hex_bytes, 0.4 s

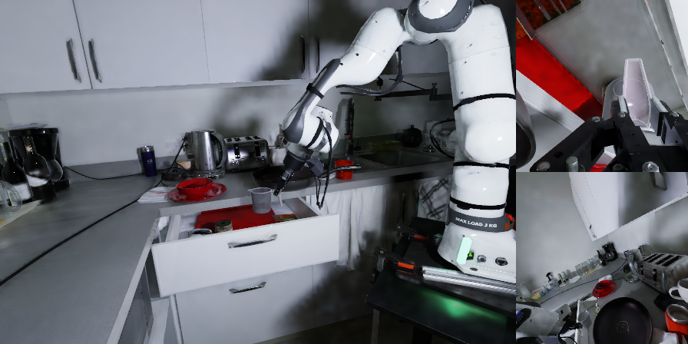R 53 317 921, -48 87 13, -29 -2 -96, 25. Camera 368, -2 25 97, 100 7 0

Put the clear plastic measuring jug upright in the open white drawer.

87E7CEA2C800800800FFF
